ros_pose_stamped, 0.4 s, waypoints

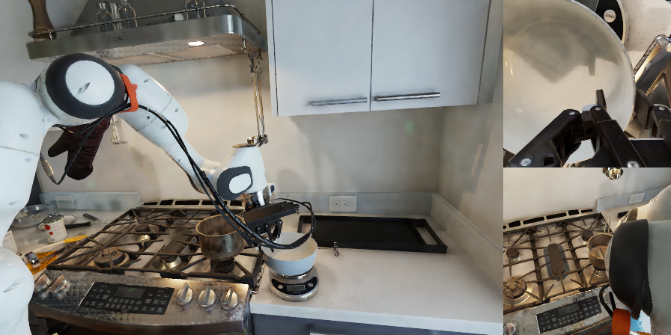R 624 -86 107, 11 -6 -99, -80 59 -13, 35. Camera -12 -566 587, 75 61 -25, 61 -79 -8
pose: {position: {x: 0.6240, y: -0.0864, z: 0.1071}, orientation: {x: -0.452, y: 0.890, z: -0.053, w: 0.035}}
gripper: {position: 0.0349}

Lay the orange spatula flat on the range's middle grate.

pose: {position: {x: 0.5939, y: -0.0665, z: 0.2195}, orientation: {x: -0.452, y: 0.890, z: -0.053, w: 0.029}}
gripper: {position: 0.0347}
